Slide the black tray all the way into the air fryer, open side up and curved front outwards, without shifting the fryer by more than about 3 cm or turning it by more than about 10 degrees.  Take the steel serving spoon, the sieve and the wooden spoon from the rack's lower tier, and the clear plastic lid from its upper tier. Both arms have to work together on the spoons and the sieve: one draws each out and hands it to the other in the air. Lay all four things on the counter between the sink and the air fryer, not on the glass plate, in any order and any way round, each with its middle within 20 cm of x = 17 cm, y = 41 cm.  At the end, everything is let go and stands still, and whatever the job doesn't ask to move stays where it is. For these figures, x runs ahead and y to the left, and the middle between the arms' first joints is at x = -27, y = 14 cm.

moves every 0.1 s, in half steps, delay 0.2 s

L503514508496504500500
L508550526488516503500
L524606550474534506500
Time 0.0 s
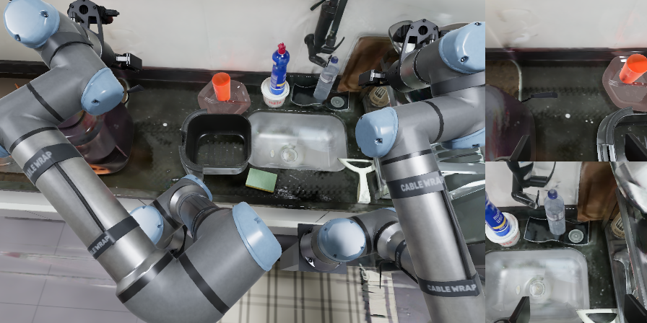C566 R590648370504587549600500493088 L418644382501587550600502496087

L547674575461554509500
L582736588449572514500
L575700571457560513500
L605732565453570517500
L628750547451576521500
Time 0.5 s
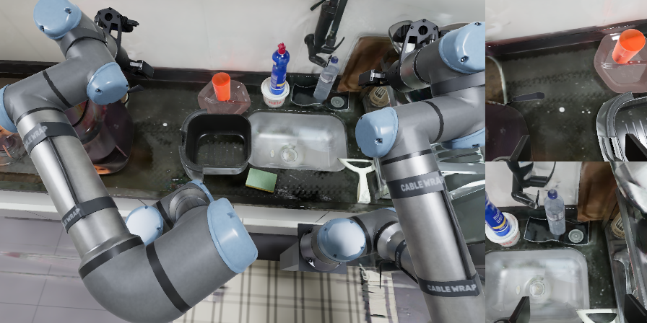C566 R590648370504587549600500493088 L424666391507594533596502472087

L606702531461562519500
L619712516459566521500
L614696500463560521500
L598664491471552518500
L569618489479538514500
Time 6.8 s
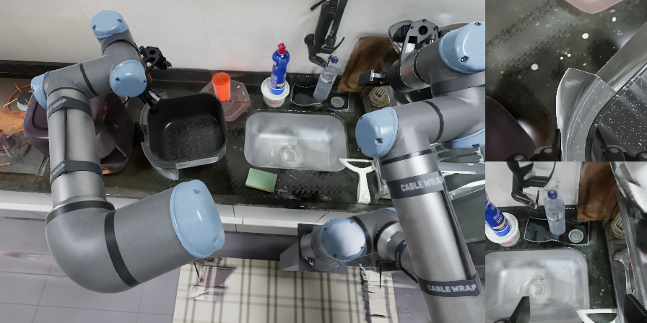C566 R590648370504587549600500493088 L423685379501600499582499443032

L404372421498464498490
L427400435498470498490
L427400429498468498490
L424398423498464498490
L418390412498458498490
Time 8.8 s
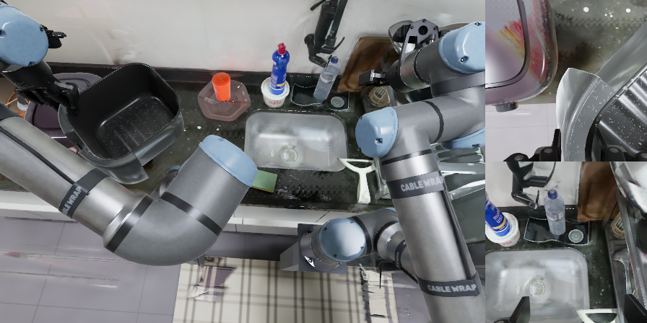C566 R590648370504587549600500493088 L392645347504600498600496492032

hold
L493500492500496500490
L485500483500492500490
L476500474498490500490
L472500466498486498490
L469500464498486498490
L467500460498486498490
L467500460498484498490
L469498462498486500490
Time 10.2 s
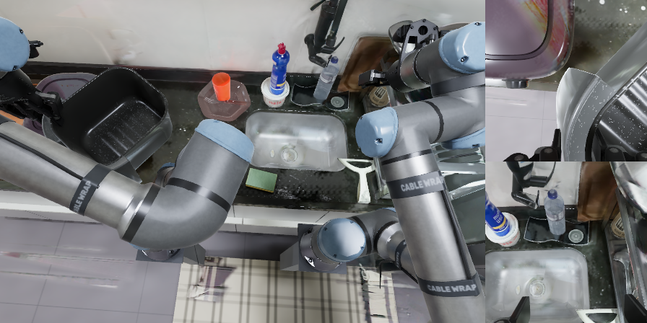C566 R590648370504587549600500493088 L383644337505600497600495505032

L467498460498484498490
L467498460498484498490
L469498464498486498490
L467498462498486500490
L467498462498486500490
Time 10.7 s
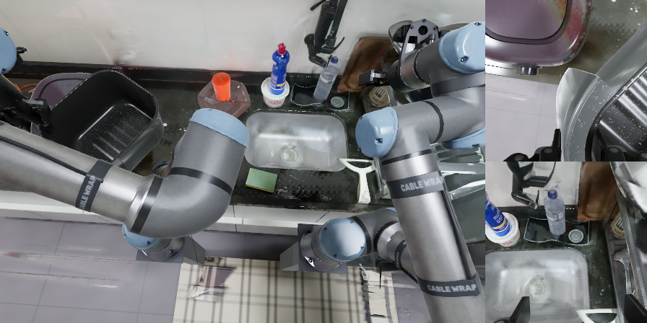C566 R590648370504587549600500493088 L379644332506600497599495514032

L467498462498486500490
L467500462498486500490
L467500460500486498490
L467500460500486498490
L465500460500486498490
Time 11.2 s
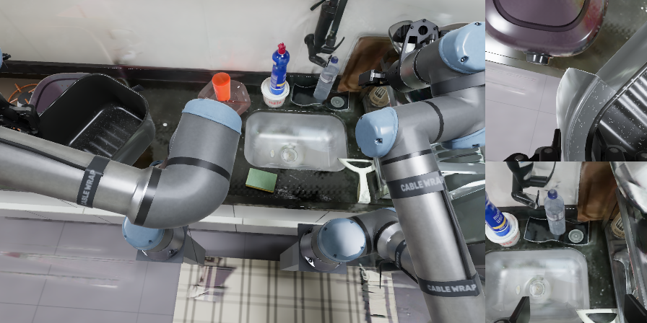C566 R590648370504587549600500493088 L374644327506600497598495520032

L469500462498486498490
L469500462498486500490
L469502462498486500490
L469504460498486500490
L467504460498488500490
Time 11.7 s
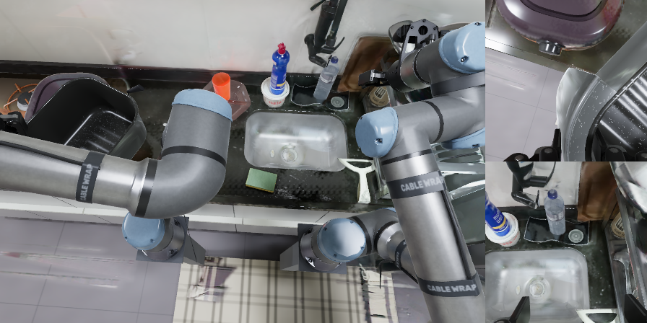C566 R590648370504587549600500493088 L369644321507600497596494528032

L467504460500488500490
L467506460500488498490
L467506458500488498490
L469506462500488498490
L469506462498490500490
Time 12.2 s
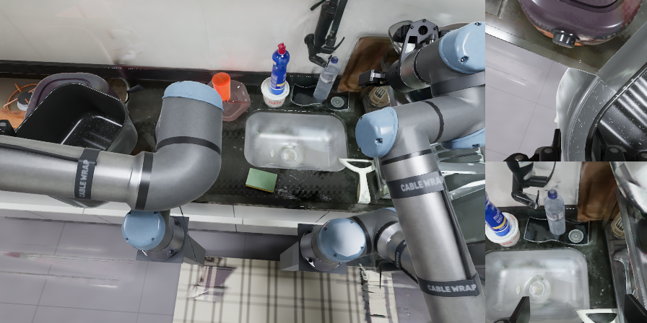C566 R590648370504587549600500493088 L365644316507600497594494533032

L471508462498490500490
L471510460498490500490
L471512458498490500490
L471514458500490498490
L471514458500490498490
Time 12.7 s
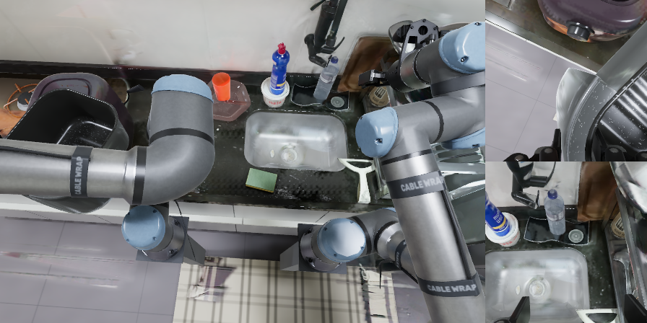C566 R590648370504587549600500493088 L361645310507600497592494538032

L471514458500490498490
L473514462500492500490
L473516462498492500490
L473518462498494500490
L473520460498494500490
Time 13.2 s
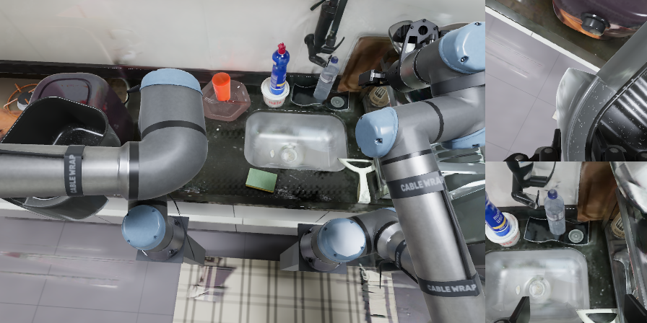C566 R590648370504587549600500493088 L356647304508600498590494543032

L473520460498494498490
L473520460500494498490
L473522460500494498490
L475522460
L475520462500494500490
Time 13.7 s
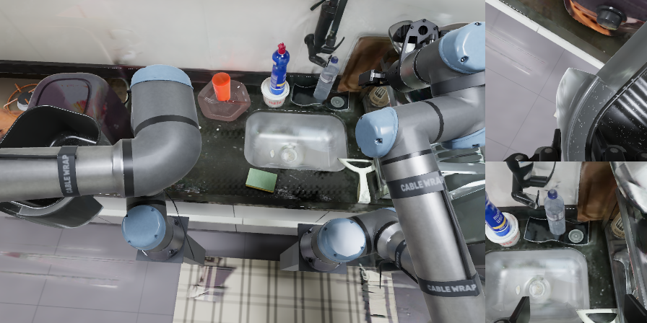C566 R590648370504587549600500493088 L352649299508600497589494546032

L477522462
L477522462
L477524462
L477526462498496498490
L477528462
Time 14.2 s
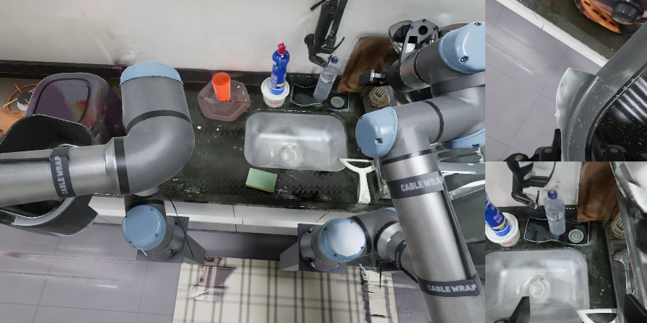C566 R590648370504587549600500493088 L348652293508600498588494548032

L477528462
L477528462500496498490
L479526463
L479528463
L481530465500496500490
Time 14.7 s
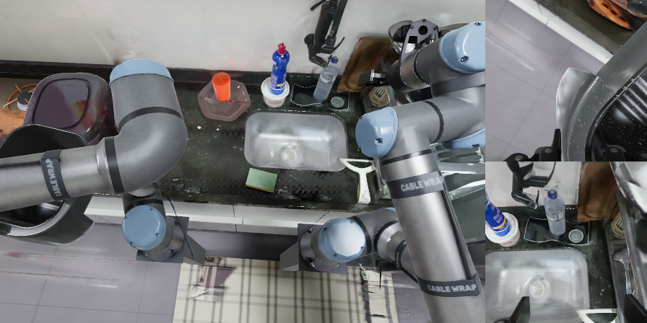C566 R590648370504587549600500493088 L345656288508600497587494549032

L481532465
L482534467500496500490
L482536467500496500490
L482536467500494500490
L480536467
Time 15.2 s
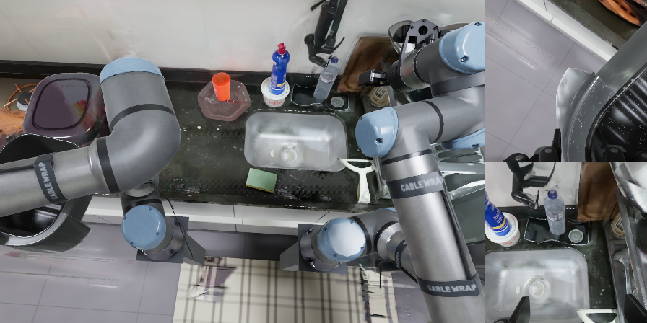C566 R590648370504587549600500493088 L342660283508600498586494551032

L482534469
L484536471500496498490
L486540473500494498490
L486542475498494498490
L488544475498494498490
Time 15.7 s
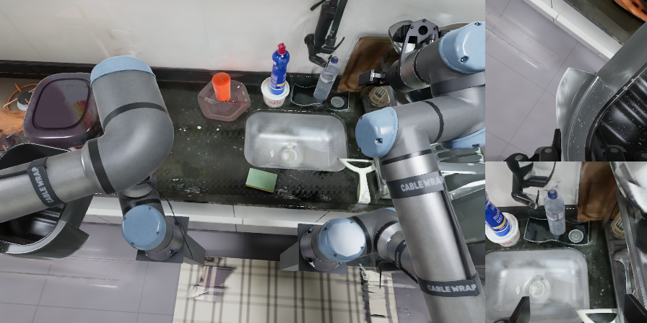C566 R590648370504587549600500493088 L339665279508600498585494552032

L488546475498494500490
L488546477500494500490
L488546477500494500490
L488542479500494498490
L491544481500494498490
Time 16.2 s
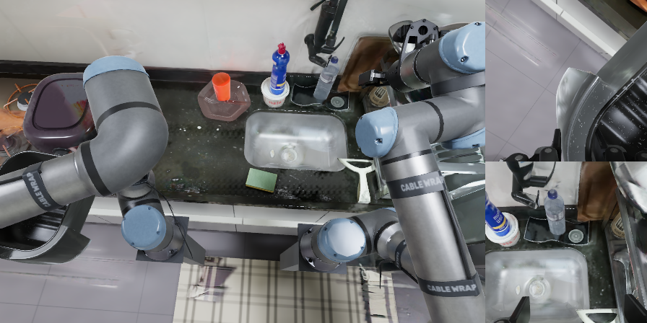C566 R590648370504587549600500493088 L337671276508600498583494555032

L491546485500492498490
L493548484500492500490
L495550486498492500490
L495550486498492500490
L495550488500492498490
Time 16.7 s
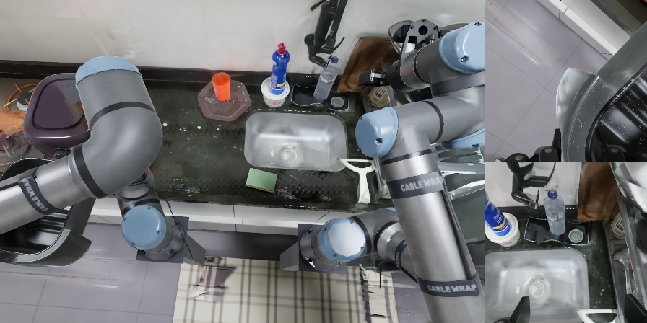C566 R590648370504587549600500493088 L336678273509600498581494558032

L495550488500492498490
L495548488500492498490
L497548490500492498490
L497550492500492500490
L499550492498492500490
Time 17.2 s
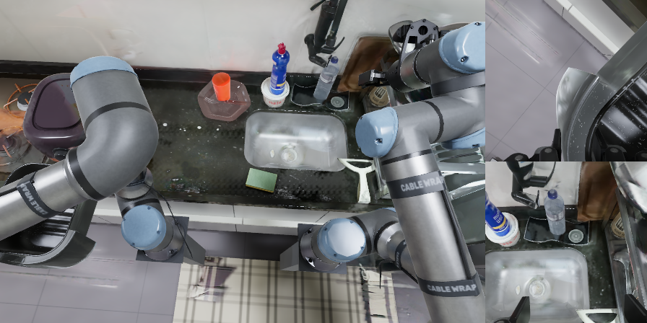C566 R590648370504587549600500493088 L335685272509600498579494561032

L500552494498492500490
L500552494498492500490
L500552494500492498490
L500552494500492498490
L500548494500494498490
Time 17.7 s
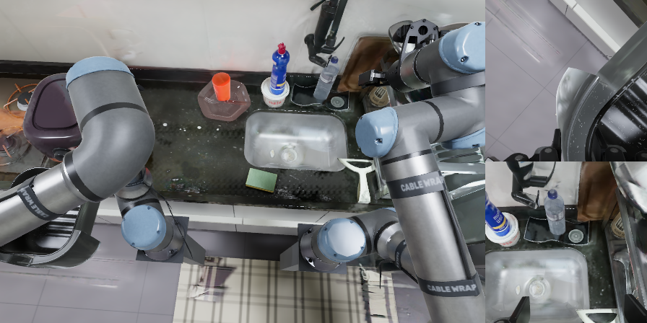C566 R590648370504587549600500493088 L334692271509600498577494564032

L500548496500494498490
L500550498500494498490
L500550498500492500490
L500552500500492500490
L500552500498492500490
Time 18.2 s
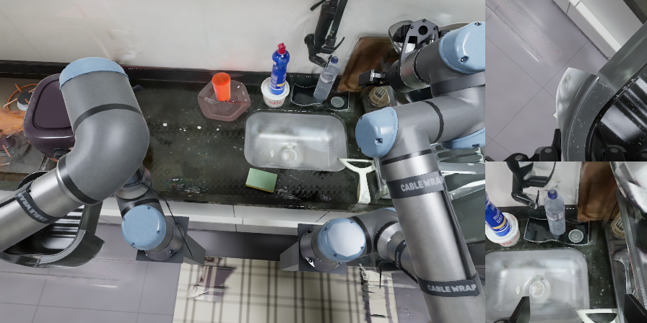C566 R590648370504587549600500493088 L334700270510600498575494566032

L500552500500492500490
L500552500500492498490
L500548502500494498490
L501544508
L501538512
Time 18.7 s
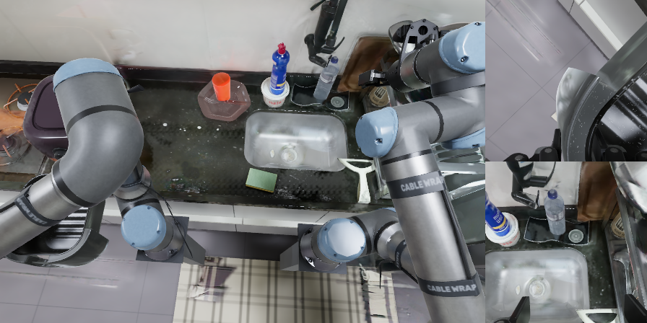C566 R590648370504587549600500493088 L334707270510600498572494569032

L501534516
L501530518
L501528518
L501524516500498500490
L501522516
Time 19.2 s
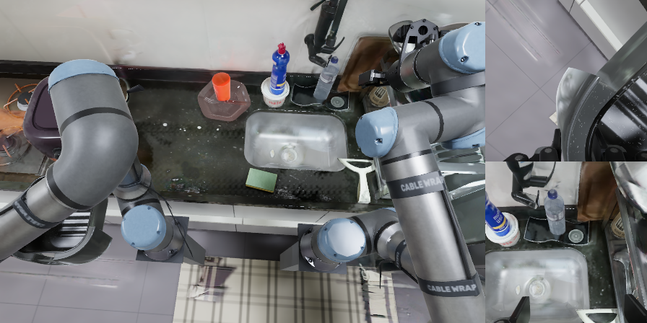C566 R590648370504587549600500493088 L334712272510599498571494570032

L501520514
L501518514
L501516512
L501516512
L501514510
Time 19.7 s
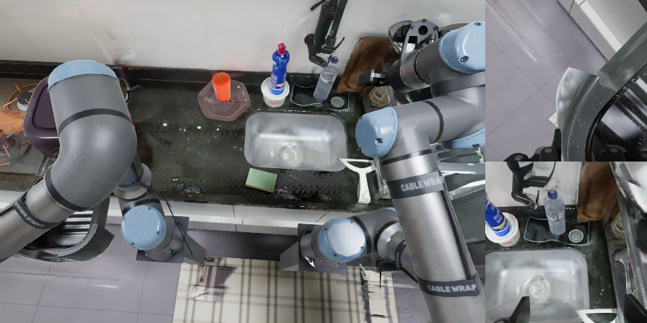C566 R590648370504587549600500493088 L334715274510599498571494571032

L501514510
L501512510
L501512508
L501510508
L501510508
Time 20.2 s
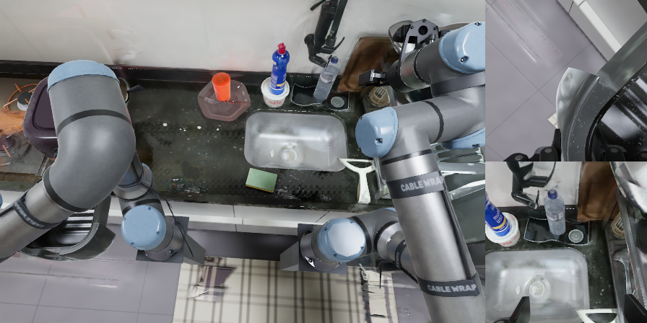C566 R590648370504587549600500493088 L334716276510599498571494571032

L501510508
L501510508
L501510508
L501510508
L501510508
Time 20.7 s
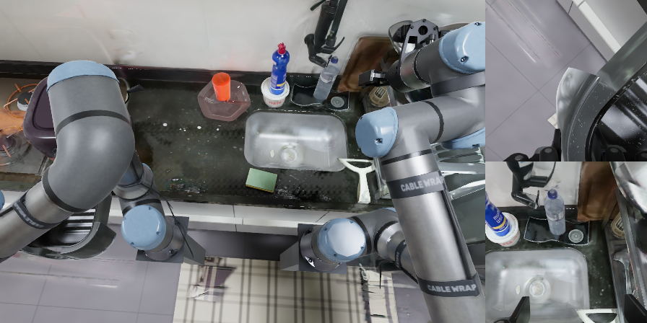C566 R590648370504587549600500493088 L334717277510599498571494571032

L501508508
L501508508
L500508506
L500506504
L500506504
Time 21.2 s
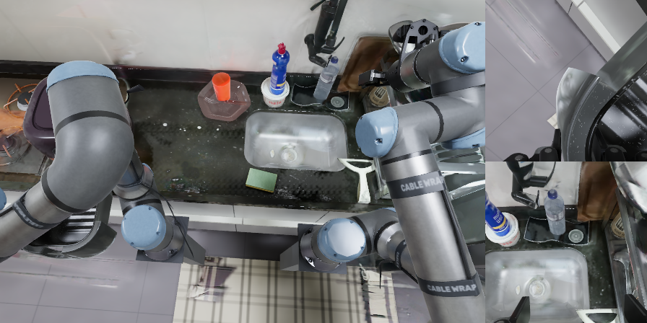C566 R590648370504587549600500493088 L334718277510599498571494571032

L500504504
L500504502
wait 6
L501498508
L499498516498500500490
L499496520
L500496524
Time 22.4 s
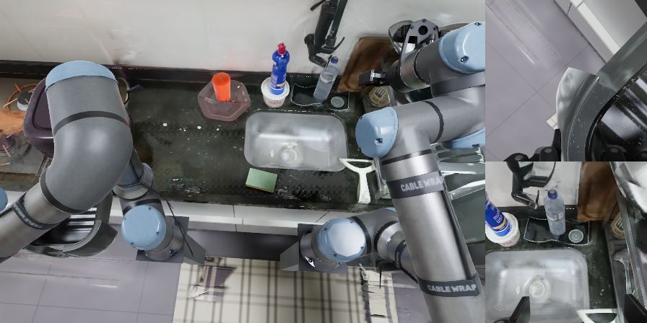C566 R590648370504587549600500493088 L334719278510599498570494571032

L500496526
L500496528
L500498530
L500498532
L500498532
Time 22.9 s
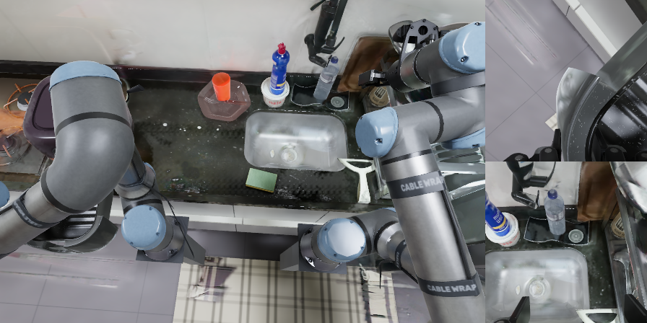C566 R590648370504587549600500493088 L334719282510599498570494571032

L498498534
L498498534
L498498534
L498498534
L498498534
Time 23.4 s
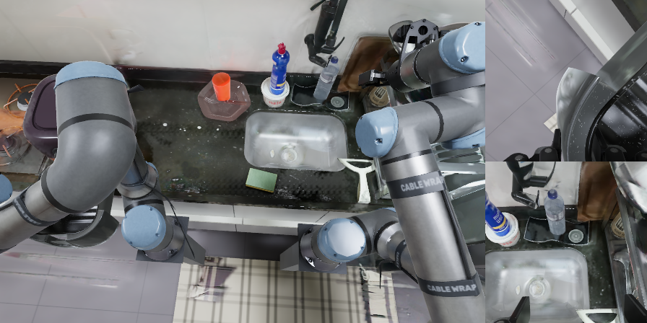C566 R590648370504587549600500493088 L334719287510599498570494571032

L498498528
L498498528
L498498528
L498498530
L498498532
